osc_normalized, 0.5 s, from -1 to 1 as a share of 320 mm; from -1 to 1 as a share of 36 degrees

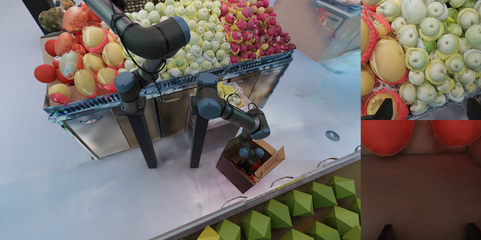R -208 -650 317, -23 28 -93, -77 -64 0, 87. L 367 296 1469, 47 1 -88, 1 -100 0, 88. Camera -745 -70 1891, 59 -1 -80, -1 -100 0

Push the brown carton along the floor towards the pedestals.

[-0.045, 0.074, 0.004, 0.004, 0.000, -0.084, -1.00, 0.000, 0.000, 0.000, 0.000, 0.000, 0.000, -1.00]
